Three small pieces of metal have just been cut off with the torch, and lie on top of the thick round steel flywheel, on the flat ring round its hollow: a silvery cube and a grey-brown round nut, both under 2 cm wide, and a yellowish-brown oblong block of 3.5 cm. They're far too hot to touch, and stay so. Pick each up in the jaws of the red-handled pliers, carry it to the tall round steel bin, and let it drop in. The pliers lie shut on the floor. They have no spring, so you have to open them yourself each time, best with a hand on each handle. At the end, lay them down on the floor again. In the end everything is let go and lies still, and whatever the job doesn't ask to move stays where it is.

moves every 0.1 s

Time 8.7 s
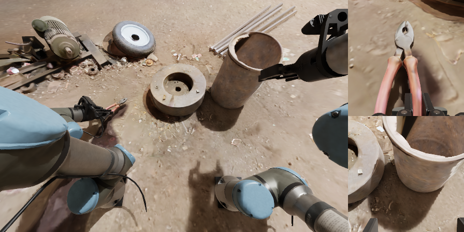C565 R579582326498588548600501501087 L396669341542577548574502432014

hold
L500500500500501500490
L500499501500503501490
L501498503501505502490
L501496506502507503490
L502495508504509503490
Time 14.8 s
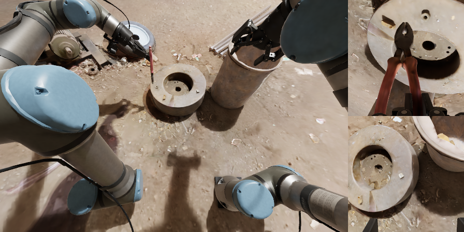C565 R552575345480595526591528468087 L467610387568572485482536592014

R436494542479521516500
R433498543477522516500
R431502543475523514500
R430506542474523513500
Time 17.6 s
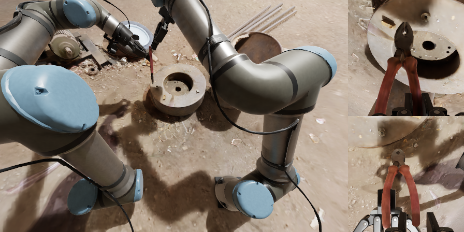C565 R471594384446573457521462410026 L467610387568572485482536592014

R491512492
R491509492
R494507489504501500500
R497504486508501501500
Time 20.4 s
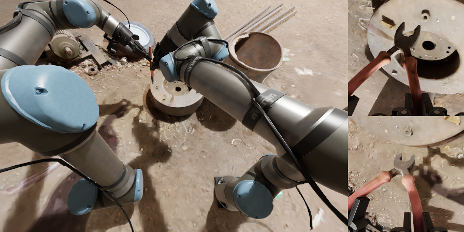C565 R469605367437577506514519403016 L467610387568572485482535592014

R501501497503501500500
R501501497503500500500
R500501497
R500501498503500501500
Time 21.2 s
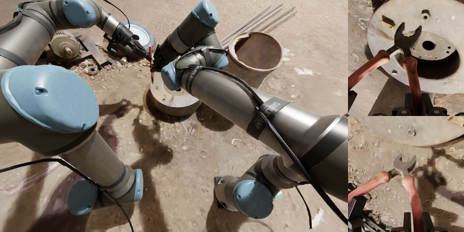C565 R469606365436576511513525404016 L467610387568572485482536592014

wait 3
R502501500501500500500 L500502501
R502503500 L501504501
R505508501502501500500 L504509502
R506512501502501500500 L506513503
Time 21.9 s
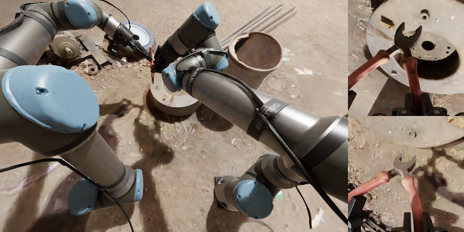C565 R470608365436576512513526404016 L467611388568572486482535592014

R508516502503501500500 L507516503500500501490
R507516502 L506516503
R507516503502501501500 L506516503
R507516503 L506515504500501500490
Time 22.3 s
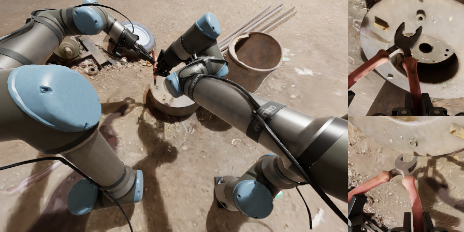C565 R473613366435575515511529405016 L470616389568572486482535592014

R505512502 L505511503
R504511502 L504510502
R503511501 L503510502
R504512502 L503512502
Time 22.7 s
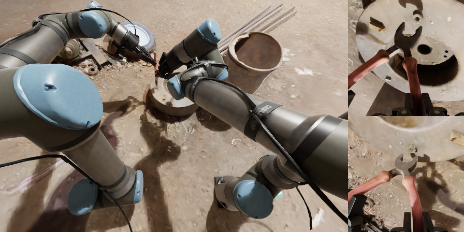C565 R474616367435575516511529405016 L471620390568572485483535592014

R502511501 L502511501
R501511501 L501510501501500501490
R500511500 L500509501
R500510500 L500509501
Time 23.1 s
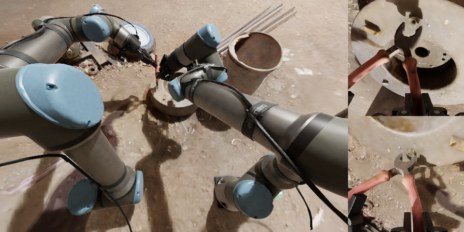C565 R474619367435575516511530405016 L472623390567573486483534593014

R500507500 L499506500
R500507500 L499506500
R500507500 L499506500
R500507500 L499506500
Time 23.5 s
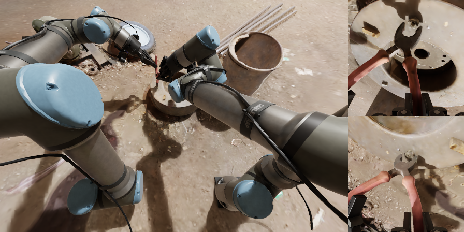C565 R474621367435575516511530405016 L472624390567573486483534593014

R500506500 L499506500
R500505500 L499505500
R500504500 L499504500
R500502501498500500500 L499502499502500500490
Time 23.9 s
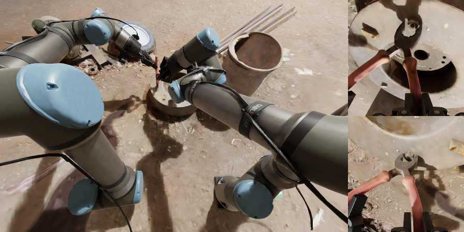C565 R474622367435575516511529405016 L472626390567573486483533593014

R500501502497500500500 L499501499
R500500503496499500500 L499499498504500500490
R500499503497499499500 L500499499503500501490
R500499503497499499500 L500499498504501501490
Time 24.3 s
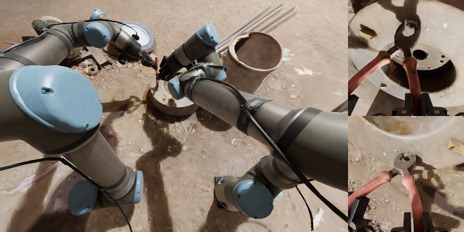C565 R474622368435576512512525404016 L472626389567574489483530594014

R500500503 L500499499
R500500503497500500500 L500499498503501500490
R500500503
R500499503497500499500 L500499498503500500490
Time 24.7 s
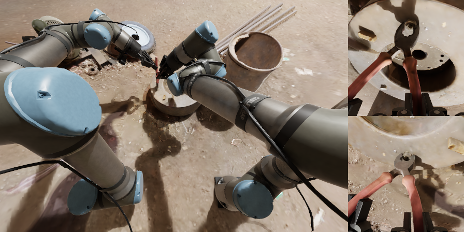C565 R474621369436576509512522403016 L472625388566574490484527595014

R500500503497500499500 L500499499503500501490
R500499503497500499500 L500499498503500501490
R500500503497499500500 L500500498503500501490
R500499503 L500500498
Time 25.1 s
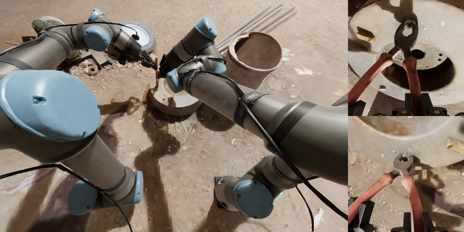C565 R474621369436577506513518403016 L472625388566575493483523596014

R500500503
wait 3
R500500502499500500500 L500500499501501500490
R500500502
R500496502 L500496498
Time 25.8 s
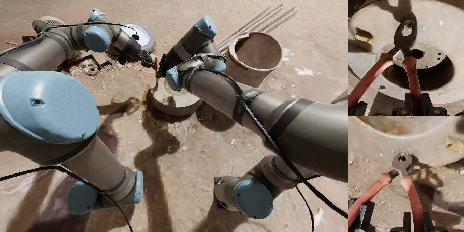C565 R474621370436577504514517402016 L472624388565575494484521596014

R501492502 L500493498
R503487502 L502488498
R505485503 L504485499
R507484503 L507484500
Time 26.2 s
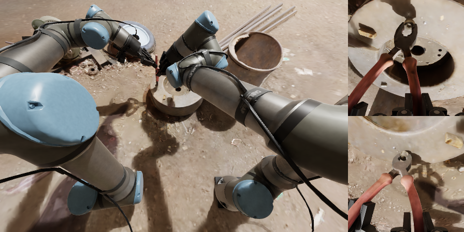C565 R474617370436577504514516402016 L472621388565575494484521596014

R508484503 L508484499
R509484502 L509485499
R509484502 L509484499
R507489502 L506490499
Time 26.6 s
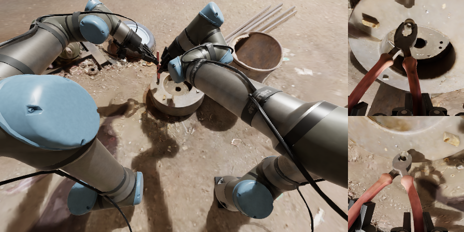C565 R477612370436577504514516402016 L475615388565575494484521596014

R504494502 L503495499
R501499502
R501499502
R501499502
R501499502
R501499502
R501499502
R501499502
R501499502
R501499502
R501499502
R501499502
R505496502500500499500 L504497499501499499490
R508493502500500498500 L507494498
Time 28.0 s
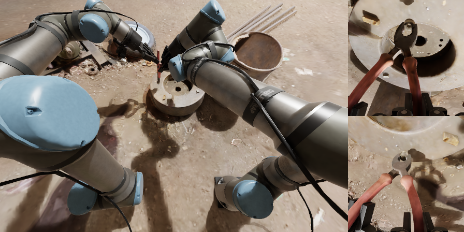C565 R478611370437577504514516402016 L476614388566575495484521596014

R512490502501499497500 L511490498501499498490
R513488502502499497500 L512489498500499498490
R514487502502499498500 L513488499500499497490
R514487502502499498500 L513488499500499497490
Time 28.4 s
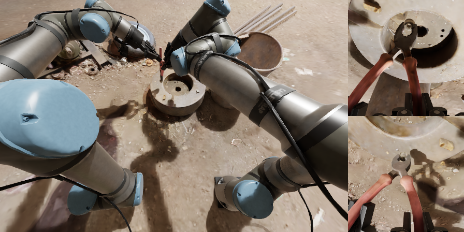C565 R482607370439579503516516403016 L480611388568573497483520596014

R513488502502499498500 L513488499501499497490
R513487502502499497500 L513488498
R514487502502499497500 L513488498501498498490
R514487501502499497500 L513488498500499498490
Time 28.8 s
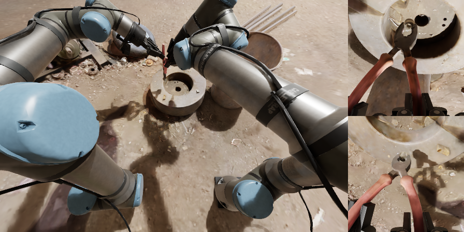C565 R486603370442581503518517403016 L484606388570571499482520596014

R514487502502499498500 L513488499501498497490
R513488502501499497500 L513488499
R514488502501499497500 L513488499501499497490
R513487501502499497500 L513488498500499497490
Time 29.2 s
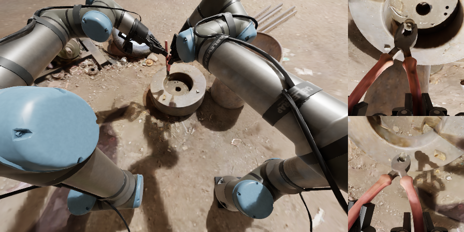C565 R491599370444583503520517404016 L488602388572569501481519596014

R514487501502499498500 L514488498501499497490
R514488501502499498500 L513488498501498497490
R514488502501499497500 L513488498
R513488501502499497500 L513489498500499497490
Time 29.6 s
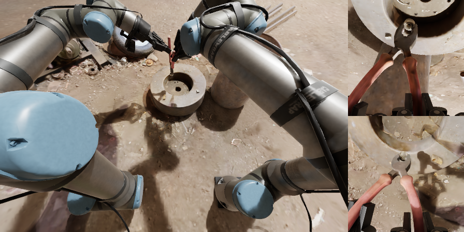C565 R495595370447585503522518404016 L492598388575566503479519596014

R514488502502499497500 L513488499500499498490
R514488502502498498500 L514488499501499497490
R514487502501498497500 L513488499501499497490
R514487501501499497500 L513488498501499497490
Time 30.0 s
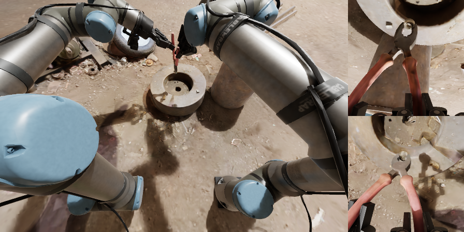C565 R500591370450586503525518405016 L497594388577564505479518596014

R513488501502499497500 L513489498500498498490
R514488501502499498500 L513488498501498498490
R514488502502499498500 L514488498501499497490
R513488501501499497500 L514488498501499497490
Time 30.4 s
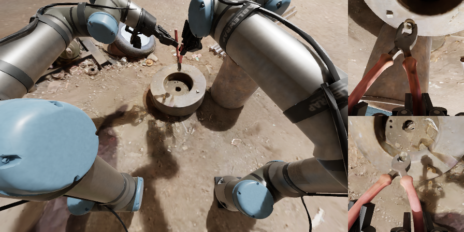C565 R504587370452588503527518405016 L501590387579562507477518596014

R513488501502499497500 L514489498501499497490
R514488501502498497500 L514488498501499497490
R513488501502498498500 L514489498501499497490
R513487501501499497500 L514488498500499497490
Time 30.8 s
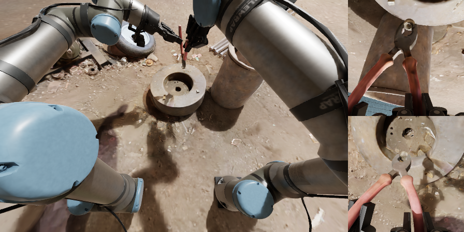C565 R509583369455589504529519406016 L505586387580559509476518596014

R513487502502499497500 L513488499501499498490
R513487501502499498500 L513488498501499497490
R513488501502498498500 L514488498501499497490
R514487501501499498500 L514488498501499497490
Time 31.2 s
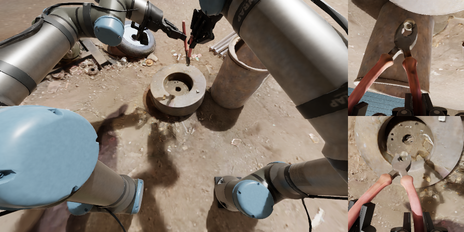C565 R513579369458591504531519407016 L510582387582556511475518595014

R514488501501499497500 L514488498501499497490
R513488502502499497500 L513488499
R513489501502498497500 L513489498500499497490
R514488501502498497500 L514489498500499497490
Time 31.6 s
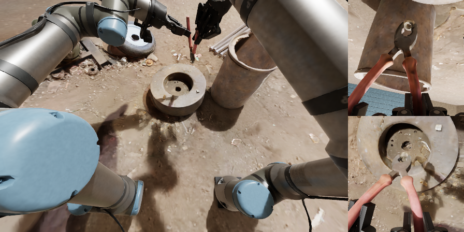C565 R518575369461592504534519408016 L514578387584553513474517595014

R514489501501499498500 L514489498501498497490
R513489502501499497500 L514489499501498497490
R513489501 L514490499501499497490
R513489501502498497500 L514489498501499497490
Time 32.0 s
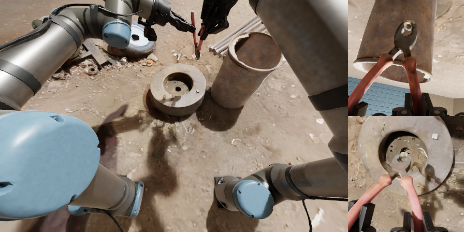C565 R523571369464593505536518408016 L518574387585550515473517595014

R513490501502499498500 L514490498
R513489501502498497500 L514489498501499498490
R513488501501499497500 L514489498501499497490
R513488501501498497500 L514488498501499496490
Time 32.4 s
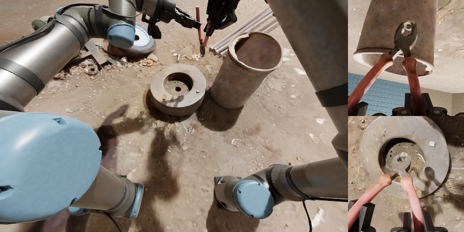C565 R527567369467594505538518409016 L523570386586547518472516595014

R513489502501499498500 L514490499500499497490
R513490501502498498500 L515490498500499497490
R514489501502499497500 L514490499
R513490501502498497500 L514490498501499497490
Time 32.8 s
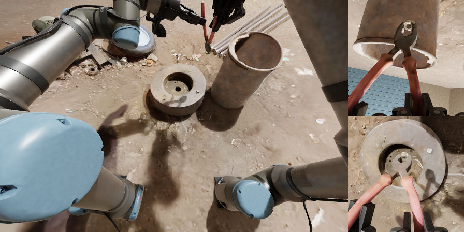C565 R532563369470595506540519410016 L527566386588544519471517594014

R513489501501499497500 L514489498501499497490
R513490502501499498500 L514490499501498497490
R513490501501499497500 L514490499501499497490
R514490501502498497500 L515490499501499497490
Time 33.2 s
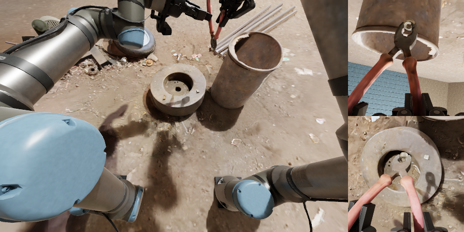C565 R537560368473596507542518411016 L531562386589541522469517594014

R514490501501498497500 L515490498501499497490
R514490501501498498500 L515491498
R514491502501499498500 L515491499501499497490
R515493501502499497500 L516493499501499497490
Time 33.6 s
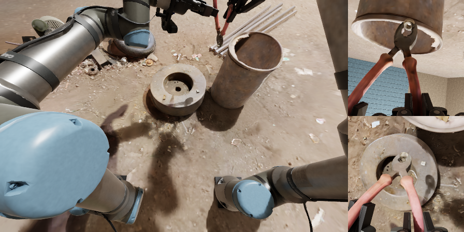C565 R542556368476597507545518412016 L536559386590538523468517593014

R515493501502499497500 L516493499501499497490
R515494501501498497500 L517494498501499497490
R516494501501498497500 L517494498501499497490
R516496501501498497500 L517496498501498497490
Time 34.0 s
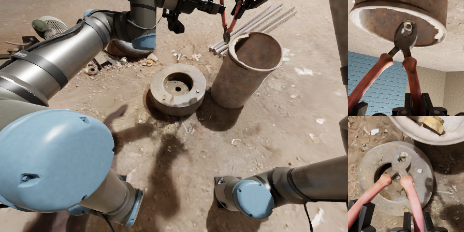C565 R547554368479598508547517413016 L542557385590534526467517593014

R516497501502498497500 L518497498501499497490
R516498501502498497500 L518497498502499497490
R517498500501499497500 L519498498501499497490
R517499500501499498500 L518499497501499497490
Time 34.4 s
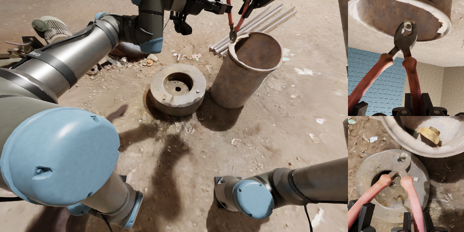C565 R553554368483598509549516414016 L547556385591531528466517592014

R517500500501499498500 L518500497501499497490
R516502501502498498500 L518502498501499497490
R516502501502498497500 L518502498501499497490
R514502501501498497500 L516502498
